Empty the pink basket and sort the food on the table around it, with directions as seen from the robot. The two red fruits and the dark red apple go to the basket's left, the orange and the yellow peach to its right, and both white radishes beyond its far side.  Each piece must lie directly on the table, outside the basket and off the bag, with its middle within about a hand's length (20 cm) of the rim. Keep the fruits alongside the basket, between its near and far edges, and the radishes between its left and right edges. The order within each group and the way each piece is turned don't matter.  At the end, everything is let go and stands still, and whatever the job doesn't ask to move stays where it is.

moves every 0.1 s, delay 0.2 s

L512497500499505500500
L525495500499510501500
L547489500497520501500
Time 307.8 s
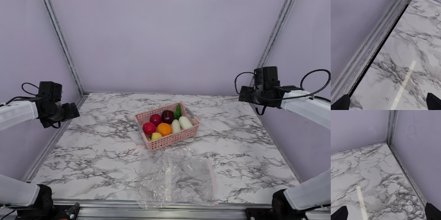C541 R605607400535554577592494462093 L386631386471574561587494549093

L567483501497529502500
L580475501497535503500
L584467503499537503500
L586465503499538503500
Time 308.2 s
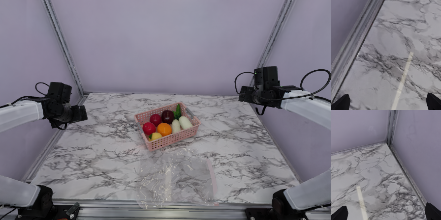C541 R605607400535554577592494462093 L403631384485578561596497528093

L586470502498537503500
L586479501496536503500
L586484499495535503500
L586485498495533503500
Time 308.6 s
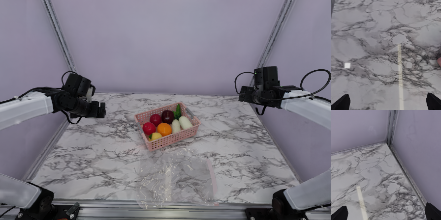C541 R605607400535554577592494462093 L430623385507578562600499491093

L587484498497532503500
L588485498497530502500
L587487498497529502500
L581488498497526502500
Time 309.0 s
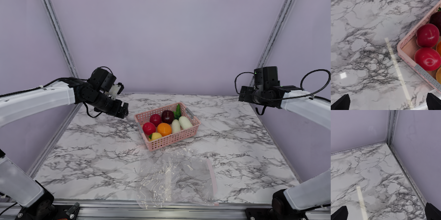C541 R605607400535554577592494462093 L453621385521581554593500464093

L574489497498525501500
L559490495498521501500
L548491495499518501500
L532491495499513501500
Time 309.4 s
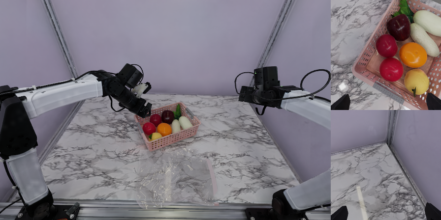C541 R605607400535554577592494462093 L479620386532584544581500441093

L522492496500509500500
L513492495500506500500
L509491497501505499500
L509490498501504499500
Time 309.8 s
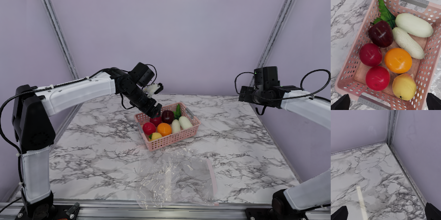C541 R605607400535554577592494462093 L488620385536585539574499433093

L509491499501504499500
L509491499501503499500
L508491499502503498500
L507491498502503498500
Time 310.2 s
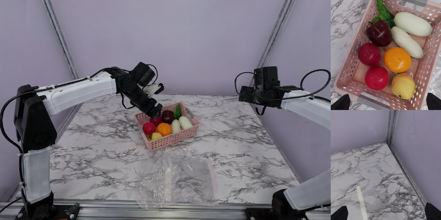C541 R605607400535554577592494462093 L488620385536585538574499432093

L507491498502503498500
L507491499502503498500
L505492500502502498500
L503494501
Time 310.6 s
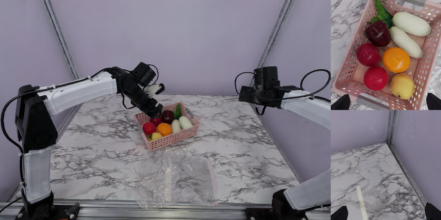C541 R605607400535554577592494462093 L490619384537585537572499431093

L501498501
hold
hold
hold
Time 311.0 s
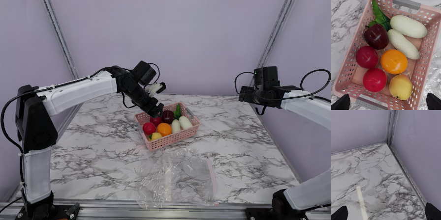C541 R605607400535554577592494462093 L490618384538584538572499430093

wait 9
L496505502498504503500
L493512504495507506500
L485526508489515512492
L477544509483521519492
L468555508480524524491
L464558501478525525495
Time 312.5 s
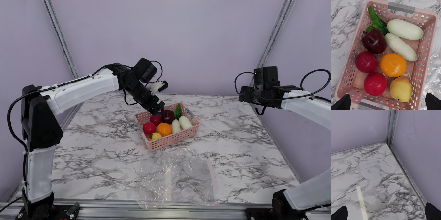C541 R605607400535554577592494462093 L492618388539586533564501423086

L467548491479522522495
L471536486482519518500
L476524484485514514500
L478517484487510511500
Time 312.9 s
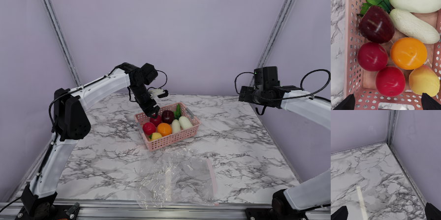C541 R605607400535554577592494462093 L486632393526595515548501412080

L481514486489506508500
L482514486490503507500
L483513488490502506500
L485513490491501505500
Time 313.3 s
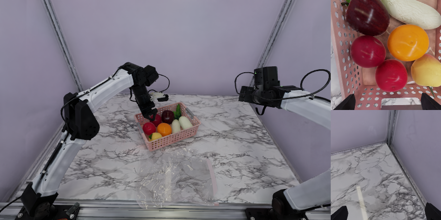C541 R605607400535554577592494462093 L484633392522597509540500408080

L486512491492500505500
L487512491492500505500
L487512491492499505500
L489511493493499504500
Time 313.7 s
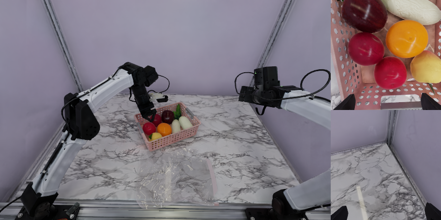C541 R605607400535554577592494462093 L483634391521597508539499408080

L492508495495500503500
L496502497
L500499498
L502498499
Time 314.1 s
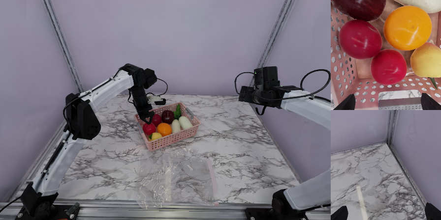C541 R605607400535554577592494462093 L480637390517599501540494408080

L502499500
hold
hold
L502502500
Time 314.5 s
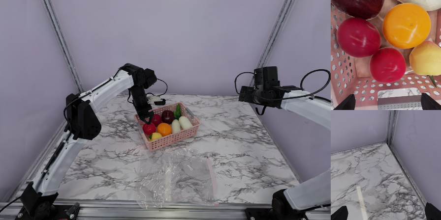C541 R605607400535554577592494462093 L480637390517599501539494408080

L502504501
L503509501
L504512502
L505515503
L507512505503499497500
L509511506505499496500
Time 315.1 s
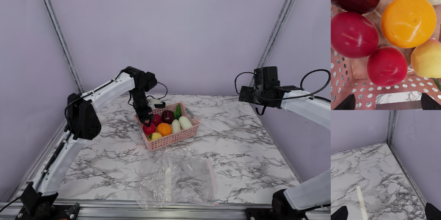C541 R605607400535554577592494462093 L479643389514599497540492409080

L510509507506499495500
L511507508507499495500
L513505509507499494500
L514502509507499494500
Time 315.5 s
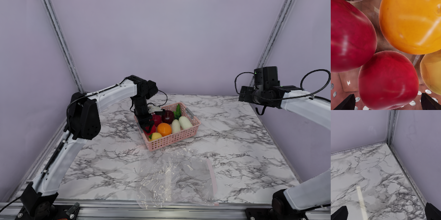C541 R605607400535554577592494462093 L479652388512599495540490409080

L514502507507499495500
L512499505506499495500
L511497503505499496500
L509492503505499497500
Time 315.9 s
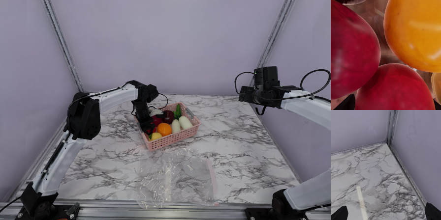C541 R605607400535554577592494462093 L481658390515599497539492408080

L506489502504499498500
L505489501504499498500
L505489501504499498500
L505489501504499498495
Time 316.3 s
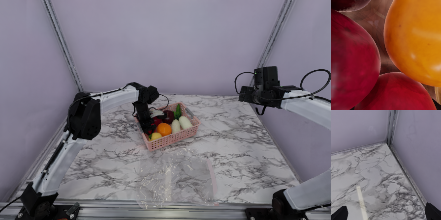C541 R605607400535554577592494462093 L481659390516599498539492408080

L505488501504499498495
L505488501504499498492
L504488502503498498492
L502491503503498499492
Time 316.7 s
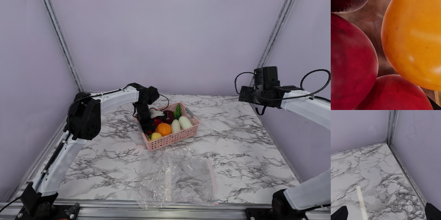C541 R605607400535554577592494462093 L482659390516599499539492408074

L500496502501499500492
L499501502501499500495
L499502501500500501495
L499501501500500500506
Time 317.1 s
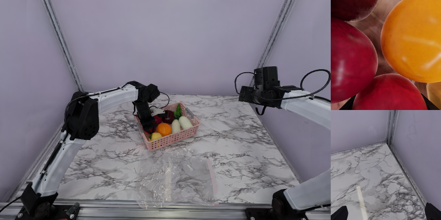C541 R605607400535554577592494462093 L483656390518598501540494409070

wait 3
L501488501502500499500
L504475501503500497500
L508454501506500495500
L512435501509500492500
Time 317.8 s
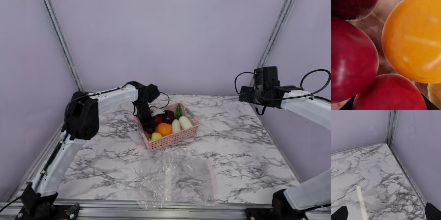C541 R605607400535554577592494462093 L483656390518598502540494409070

L513430500509500492500
L511435498508500493500
L506457495504500496500
L501478493
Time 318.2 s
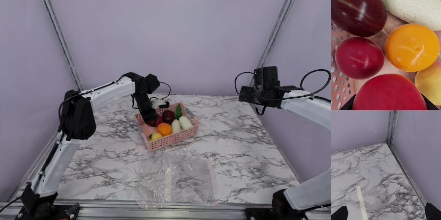C541 R605607400535554577592494462093 L487640393525596511540500408070

L497493492
L498496494498500501500
L500501495
L500503495
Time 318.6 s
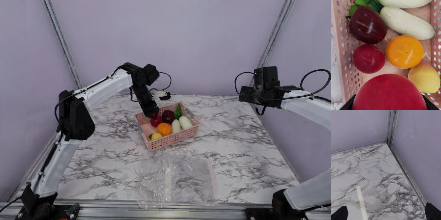C541 R605607400535554577592494462093 L488631392529595515540502408070

L500504495
L500504496
L500503496
L500503497
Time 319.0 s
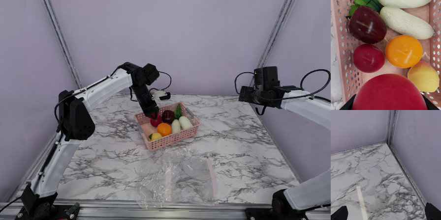C541 R605607400535554577592494462093 L488631392528595514540502408070

L500503499
L500502500
hold
hold
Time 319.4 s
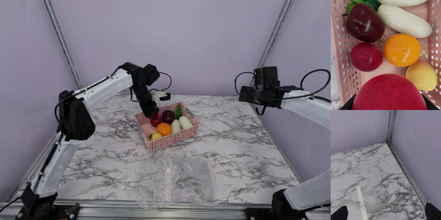C541 R605607400535554577592494462093 L488631391528595513540501408070

hold
hold
hold
hold
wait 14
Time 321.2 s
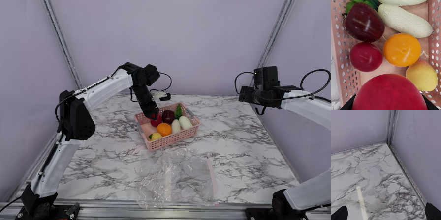C541 R605607400535554576592494462093 L488631391527595513540501408069

R488502498497497501500 L488492500500495499500
R476505496494494501500 L476485500500490499500
R452509493489489502500 L450480499497481500500
R432510492485484503500 L428469500497473500500
R420511491482482505500 L415470503497468500500
R417514487479481505500 L412479503497466501500
R418518484477482505500 L432510500497473502500
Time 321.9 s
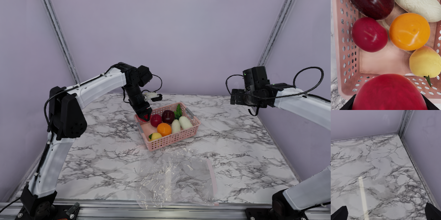C541 R591610398525562574596491475093 L475631390523597510554496416070

R418522481476482505500 L453537499497480503500
R419524480477483504500 L477553501500488502500
R420526479478484504500 L492555504503492501500
R420527479479485504500 L498544509507495499500
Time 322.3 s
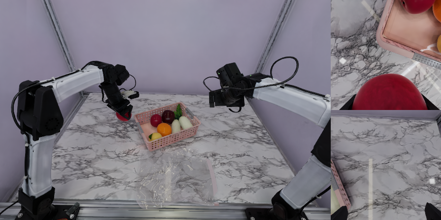C541 R562616395506578562600492500093 L453638388517598505575491435070

R421528479480486504500 L500535512509496499500
R422529479481487504500 L500524513509497499500
R422530479482488504500 L499517510507498499500
R424530479483489503500 L498511508506498500500
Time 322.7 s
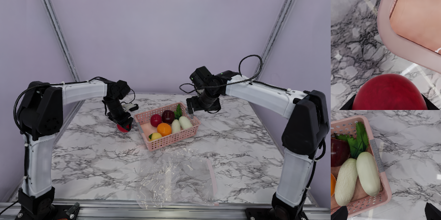C541 R536625391495588547598496518093 L452652388517598507577491437069

R427529480484489503500 L496508504504498501500
R438525481486491502500 L496507501502499502500
R450521482487492502500 L494506500
R468514484489495501500 L494505499
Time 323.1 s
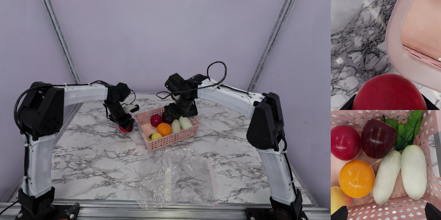C541 R512634388487593534595503531093 L453654391519598511578492437069

R480508486491497500500 L494506499
R491504488493499499500 L494506498
R495501489495499499500 L494506499
R497501489496499499500 L494505498
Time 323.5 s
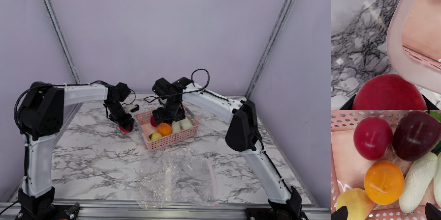C541 R503638387484595527594506535093 L453654391519598512578493437069

R498501491496500500500 L496503499
R497500493 L498500500
R497500494
R497500494
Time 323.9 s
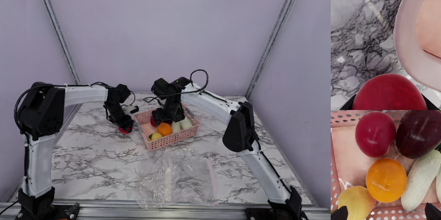C541 R503639386485596525593506535093 L452656390517598512578494438069

R498501495
R498500496
R499500497
hold
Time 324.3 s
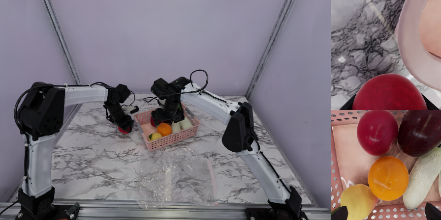C541 R502639384484596523594507535093 L452656390516598512578495438069

hold
hold
hold
R500510504499499500500 L500499499501500499518
R500521507498498500500 L500499499500500499518
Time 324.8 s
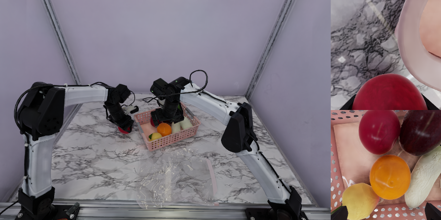C541 R502639384484596523594508534093 L452656390516598512578495438069

R499534511498498500500 L500499499500500499514
R498548514497497500500 L501496501
R496549516498497500500 L501490500
R495543517 L500484500
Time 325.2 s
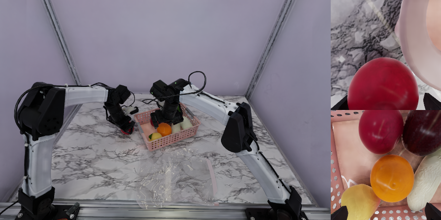C541 R501644384484597520593508535093 L452657390516598511578495438086

R497532515 L499475499502499499500
R499526509 L497467498
R501519506 L495458497504497498500
R503516505 L493454496505495498500
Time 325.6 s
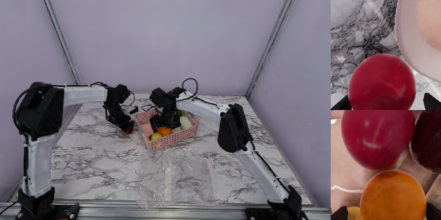C541 R499653387482596520593510536093 L451654389516598512578495438086

R505514504 L489454493507492497500
R505513503 L485456492509489497500
R506513502499499498495 L483465492509487497500
R506512502499499498495 L481475491508487498500
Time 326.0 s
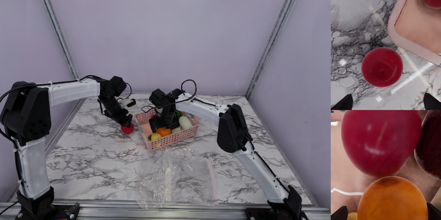C541 R498654388481596520593510536093 L451642389519596519580496441086

R506512502499499498492 L484483496507487498500
R506508500499499497492 L487486499508488498500
R505506498498499497492 L489488502507490499500
R503505497498499498492 L491489503507491499500
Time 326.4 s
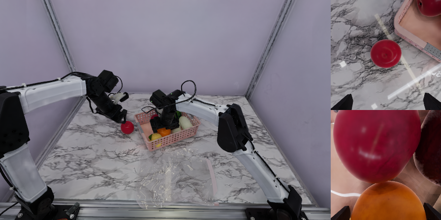C541 R499656389481596521593510536085 L447632384520594529586497449086

R502490497500499500492 L493491505506493499500
R502477497502500502492 L494495505505494500500
R501456497505500504492 L495498505504496500500
R501435497507500507492 L496499506503497501500
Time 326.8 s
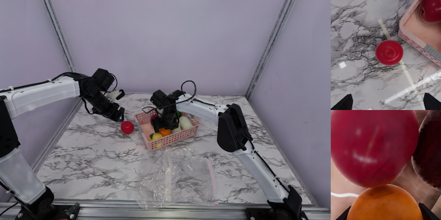C541 R499657390481596521592510537074 L445629383520592535589497455086

R500424498509500509492 L497499505502498501500
R498416501511500511492 L497499505502498501500
R495423503511501512492 L497499505
R494435504510501510495 L497499505
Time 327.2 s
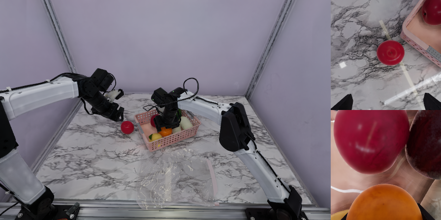C541 R501651388482596520592510538066 L445629384520591536590498457086

R493448505509501509495 L498499504
R493454505508501509506 L499500503
R493457506508501509500
R493457506508502509500
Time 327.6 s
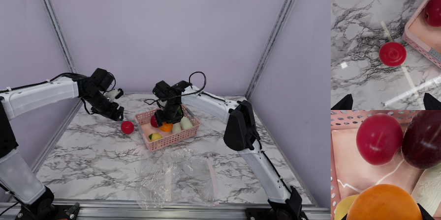C541 R501643387479595523592511538066 L444628385519591538591499458086

R492457506508502509500
R492457505508502509500
R493459506508502508500
R494464505507501507500
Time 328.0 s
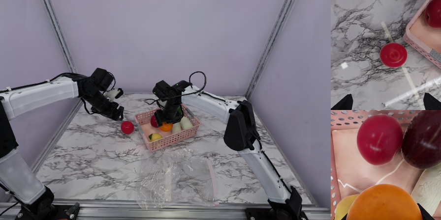C541 R501643388479595523592511538066 L444628385519591538591499458086

R495475505505502506500
R498492503502502502500
R499506502
R499511502
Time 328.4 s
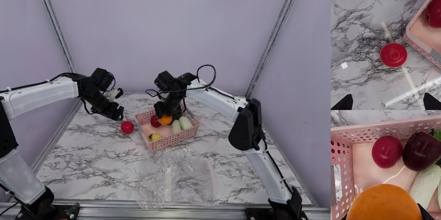C541 R500630389471591530591516539066 L444628385519591538591499458086

R499511502
R499511502
R500513501
R501514501499500497500
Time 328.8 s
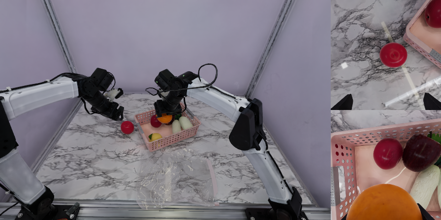C541 R500629389471590531591517538066 L444628385519591538591499458086

R500512500
R500508500
R500504499
R500503499
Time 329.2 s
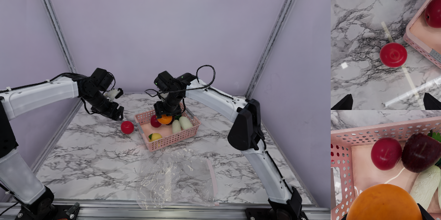C541 R500632390473591531592515537066 L444628385519591538591499458086

R500503498
R501503498
R501503498
R501501498
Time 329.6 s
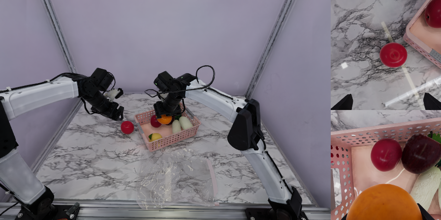C541 R500632390473591531592515537066 L444628385519591538591499458086

R500498499
R500498499
R500497499
R500497499
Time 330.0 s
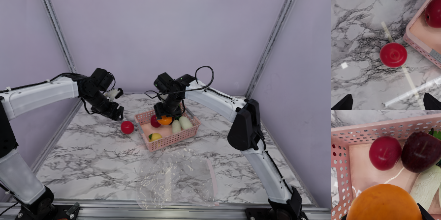C541 R500633390473592530592514537066 L444628385519591538591499458086

R511494505500501501500 L502497501501504502500
R523490511500502501500 L505493501501507504500
R545482523500505501500 L513487504503517508500
R562467534501507502500 L520481506504525513500
R576455544503509504500 L528483506505534517500
